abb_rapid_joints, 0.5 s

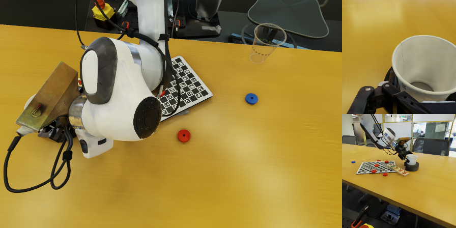R joints 8 51 -12 -76 -46 98 -53, 651 -213 70, -29 -81 -51, -94 34 0, 75. Camera 894 95 543, -44 1 -90, 1 100 1
MoveAbsJ [8.4,51.3,-12.5,-75.5,-45.9,98.0,-52.9], vmax, fine, tool0;
g_MoveTo 75.2;

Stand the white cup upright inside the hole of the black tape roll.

MoveAbsJ [8.4,51.8,-12.4,-75.0,-46.1,97.5,-53.2], vmax, fine, tool0;
g_MoveTo 84.0;
